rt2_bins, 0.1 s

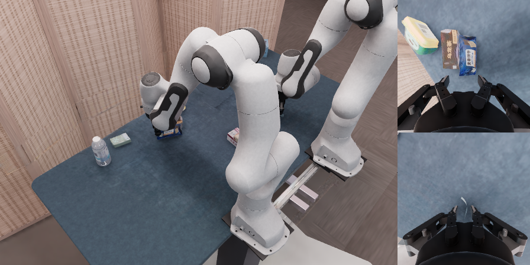R 287 -244 29, -2 0 -100, 68 -73 -1, 33. L 552 277 66, 21 -11 -97, -87 43 -24, 74. Camera -314 776 1078, 52 -45 -73, -65 -76 1

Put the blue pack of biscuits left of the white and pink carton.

0 128 128 128 128 128 128 154 128 127 121 128 128 128 31
